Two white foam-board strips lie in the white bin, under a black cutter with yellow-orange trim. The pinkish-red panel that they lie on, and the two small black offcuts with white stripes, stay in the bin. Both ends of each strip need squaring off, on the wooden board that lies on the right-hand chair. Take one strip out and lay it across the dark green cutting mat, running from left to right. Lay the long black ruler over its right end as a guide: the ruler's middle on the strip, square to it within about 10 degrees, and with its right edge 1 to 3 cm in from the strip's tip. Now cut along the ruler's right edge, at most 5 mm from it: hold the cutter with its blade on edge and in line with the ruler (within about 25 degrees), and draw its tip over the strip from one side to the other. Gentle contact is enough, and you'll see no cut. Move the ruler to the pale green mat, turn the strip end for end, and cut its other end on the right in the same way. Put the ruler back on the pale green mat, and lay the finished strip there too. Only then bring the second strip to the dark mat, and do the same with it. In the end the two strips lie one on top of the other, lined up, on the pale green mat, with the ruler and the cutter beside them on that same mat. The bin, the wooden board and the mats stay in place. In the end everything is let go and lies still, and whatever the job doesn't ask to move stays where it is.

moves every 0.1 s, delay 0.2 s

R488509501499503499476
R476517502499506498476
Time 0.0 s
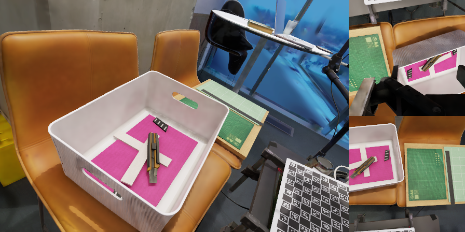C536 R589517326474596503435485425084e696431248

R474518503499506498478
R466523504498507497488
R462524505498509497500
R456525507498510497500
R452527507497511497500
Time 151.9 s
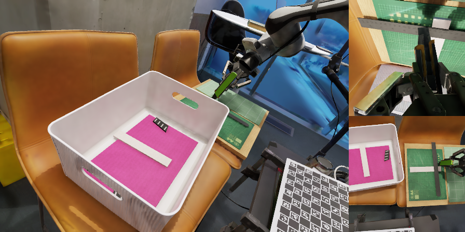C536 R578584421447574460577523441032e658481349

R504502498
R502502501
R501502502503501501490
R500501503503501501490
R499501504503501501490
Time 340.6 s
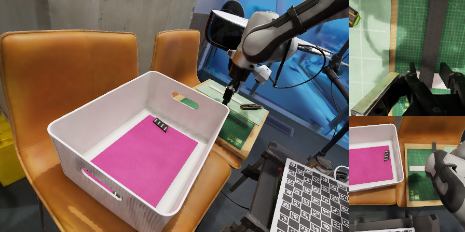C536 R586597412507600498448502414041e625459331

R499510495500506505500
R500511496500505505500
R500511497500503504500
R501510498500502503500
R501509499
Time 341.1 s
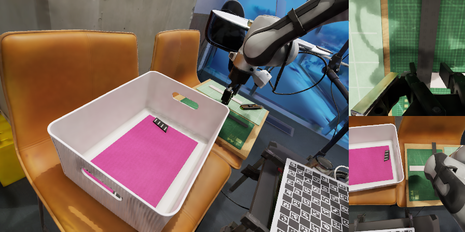C536 R584599411502600498443499418041e626459331

R501507499
R500507499
R501506499
R501506499
R501506500
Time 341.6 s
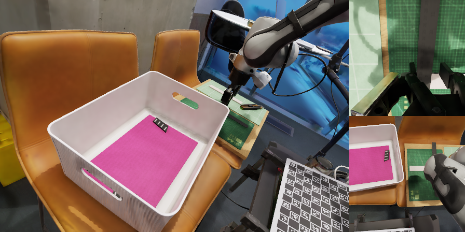C536 R584600411501600498443499418041e626459332

R501504500
R500502500
hold
hold
hold
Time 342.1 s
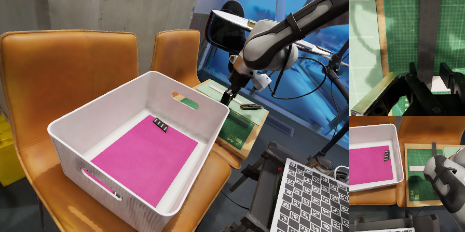C536 R585602411499600498441498419041e626460332

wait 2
R500503500
R500507500500501500500
R499511500
R499515500
R499516501
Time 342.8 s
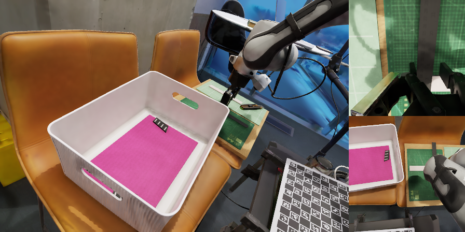C536 R585602410499600498442498418041e626460332

R499515502
R499510503
R498506504
R498503504
R497502505
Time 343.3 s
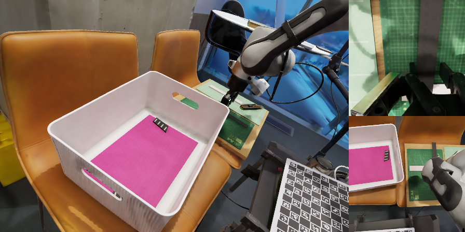C536 R585607409499600498442498419041e626462333

R497502505501501500460
R498502504500501500460
R498502503500501500461
R498503501500501499471
R499503500500501499474
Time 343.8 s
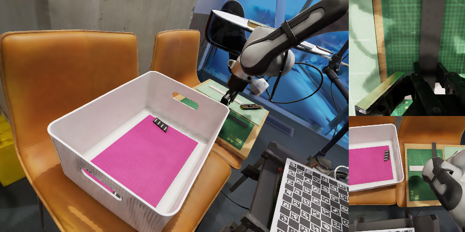C536 R585606410499600498442498419028e626463333

R499503500500501499474
R499503500500501499474
R499503499
R499503499
R499503499
R499503499
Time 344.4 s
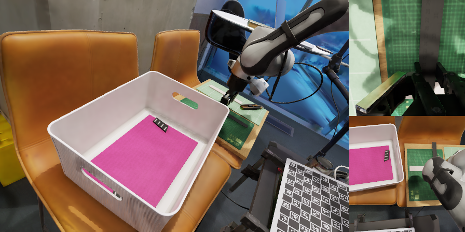C536 R585607411499600498441498419026e626463334

R500492500
R502481502
R513475509
R526470516499499499490
R535469518
R543474521
R546480521499497499490
R543485519499497499490
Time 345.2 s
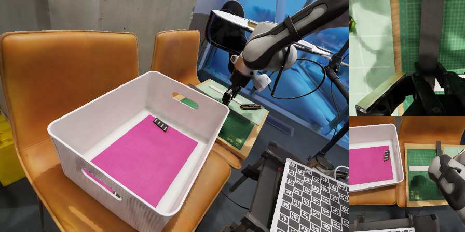C536 R589602416499600499440499420026e628462334

R532488511499497499490
R525495508499497499490
R519500506498497499490
R517503505498497499490
R516504506499497499490
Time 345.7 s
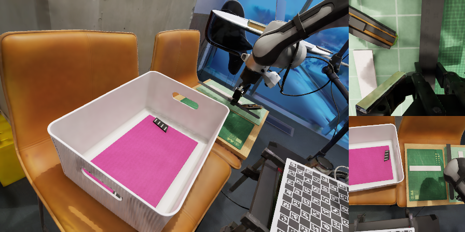C536 R601600424499600500441499419026e633462337

R514505504
R510504503
R508503502
R506502502
R506502502
